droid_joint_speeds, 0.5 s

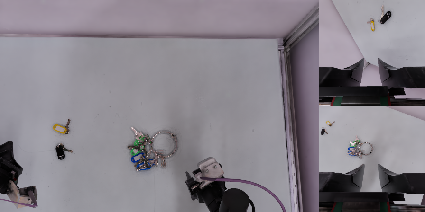R joints 0 64 36 -6 -24 -14, 322 -243 136, 75 41 -51, 47 -88 -2, 44. L joints -3 75 52 -29 16 109, 362 271 148, 58 -32 -75, -66 35 -66, 44. Camera 322 -140 1016, 20 0 -98, 2 -100 0

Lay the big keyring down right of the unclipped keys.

[-0.01, 0.00, 0.00, 0.00, -0.02, 0.00, 0.47, 0.00, 0.00, 0.00, 0.00, 0.00, 0.00, 0.48]
